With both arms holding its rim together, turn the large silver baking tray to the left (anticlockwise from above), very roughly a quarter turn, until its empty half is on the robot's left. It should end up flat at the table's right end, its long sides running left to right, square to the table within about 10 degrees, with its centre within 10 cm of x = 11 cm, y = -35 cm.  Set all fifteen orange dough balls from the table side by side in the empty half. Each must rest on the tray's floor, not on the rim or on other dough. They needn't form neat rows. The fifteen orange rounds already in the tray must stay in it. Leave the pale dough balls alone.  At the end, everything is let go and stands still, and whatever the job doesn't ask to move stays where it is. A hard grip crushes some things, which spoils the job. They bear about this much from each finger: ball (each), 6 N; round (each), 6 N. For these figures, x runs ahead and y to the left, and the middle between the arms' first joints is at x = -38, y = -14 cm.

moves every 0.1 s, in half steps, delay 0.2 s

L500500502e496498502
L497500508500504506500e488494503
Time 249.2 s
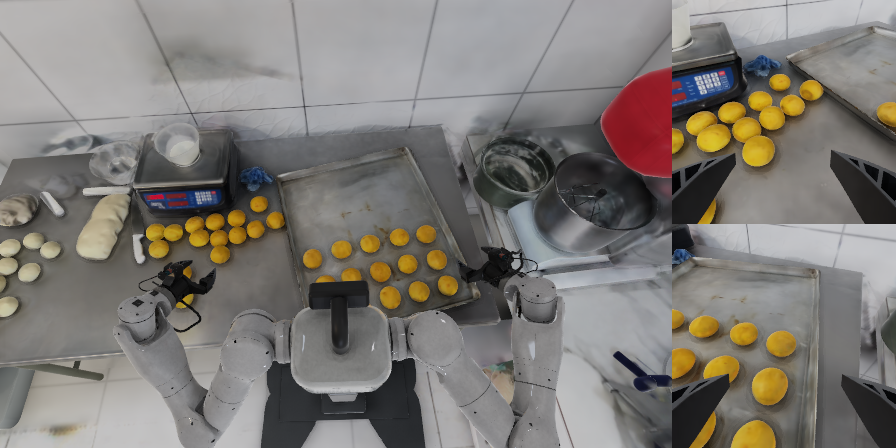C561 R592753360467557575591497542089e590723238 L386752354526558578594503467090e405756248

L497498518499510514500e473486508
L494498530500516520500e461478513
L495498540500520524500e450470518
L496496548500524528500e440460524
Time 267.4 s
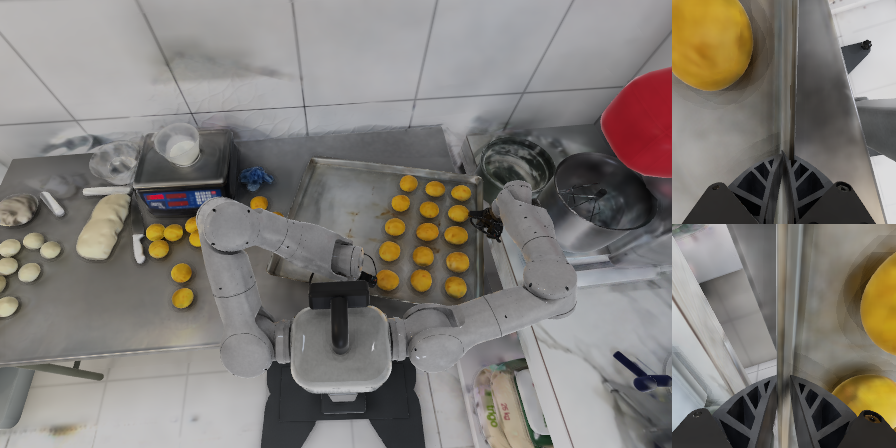C561 R618780403495598522403491522007e609690314 L504774339515599501480504402007e434657339

R501492538504490498493 L535502493502492498493e545486487
R497490536504492500493e473482538 L528500496502494498493
R497490534506494500493e473480534 L526508498502494498493
R500494530508494501493 L528514496504494498493
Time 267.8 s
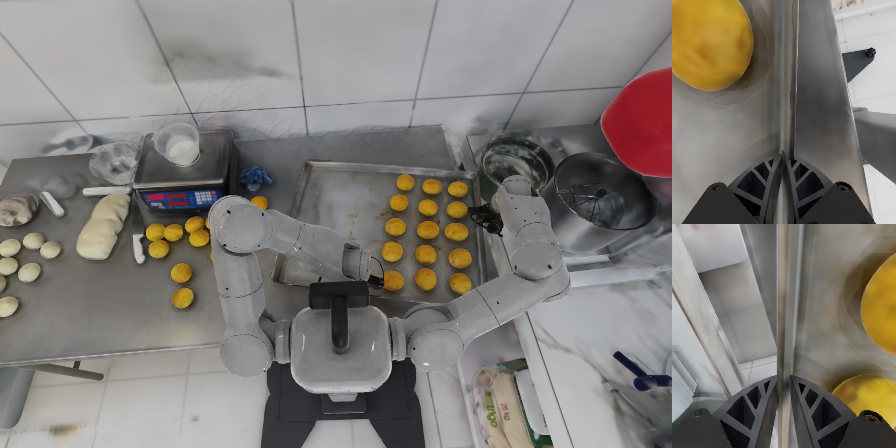C561 R618781408494597522402491515008e604687322 L509775338515599502487504401007e441656338

R502500526508494501493 L531516494504494498493
R500498526506494500493e482496525 L529514494504496498493
R500498528506496502493e480494527 L528516496504496498493
R500498528508496503493 L528518496504494496493
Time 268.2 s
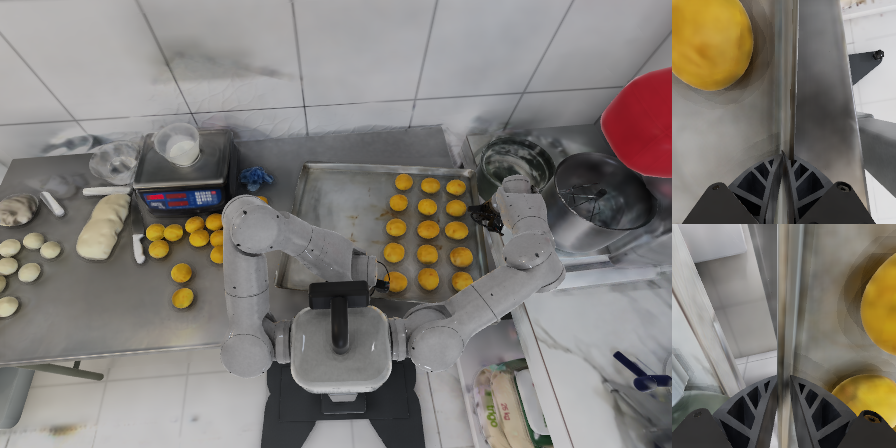C561 R619783412493597524401490511007e601686327 L512779337514599506490507401007e448657338

R500502526508494501493 L528518496502494496493
R498500526508494501493 L526516496502496498494
R498498526508496503493 L528518496502496498493
R498498528508496503493e486506521 L530518496504496498493
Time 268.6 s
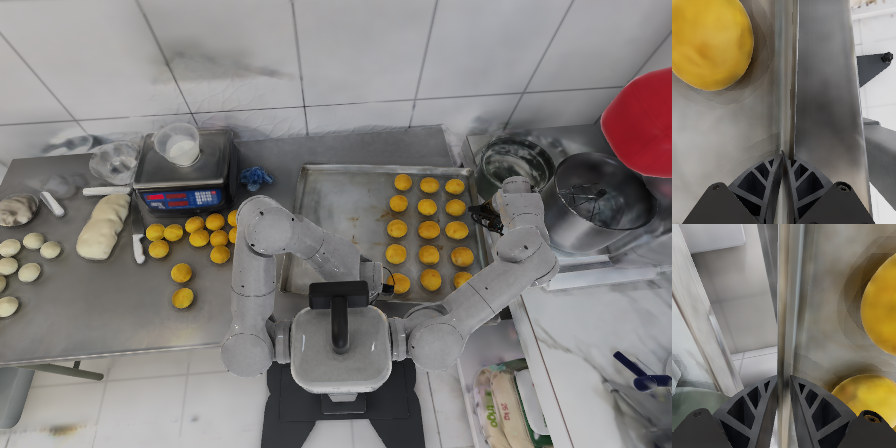C561 R620786414491596526401489508008e599687331 L516783336513599509494510401007e455659338

R498498528508494503493e484506523 L530518496504494498493
R498498528506494502493 L528516496504496498493e521526516
R498494520 L522508500e504526520
R498492522506498500493 L522506498500496496494
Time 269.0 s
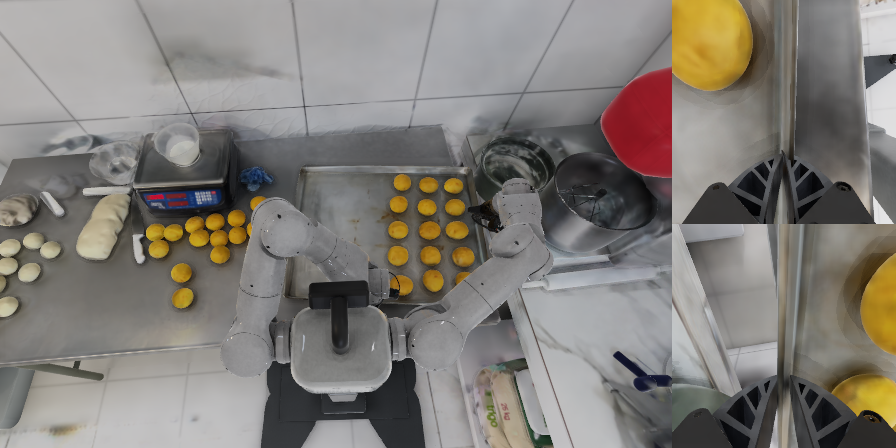C561 R621789417489595528401488504007e597689334 L519787335511599512496512401007e461661339

R498492524506496500493 L526506498500496496494
R498494526506496502493 L528508498502496496493
R498492526506496502493 L526508500e507526519
R498492524506496502493 L524506500500496498493e500532524
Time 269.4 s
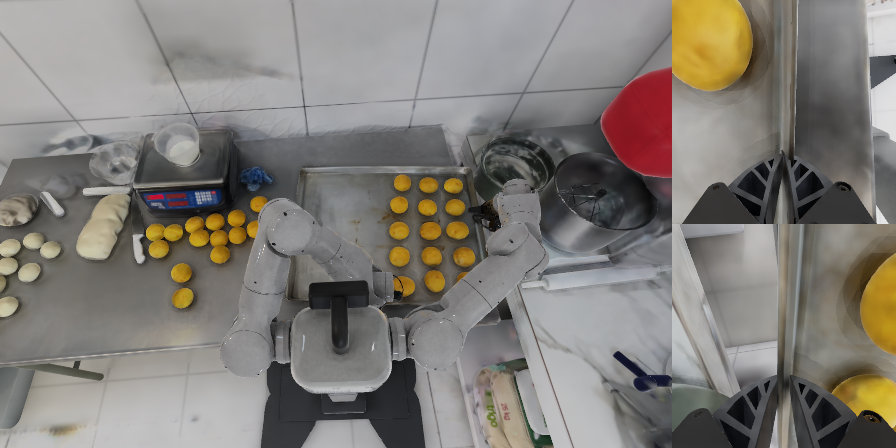C561 R622791418489595529401487502007e597692336 L521790335510599513498514401007e464665341

R496490524506496500493 L524504498500494496494
R496488522506498500493 L522502498
R494488522506498502493 L520500500
R496486524506498502493 L522498502e497526520
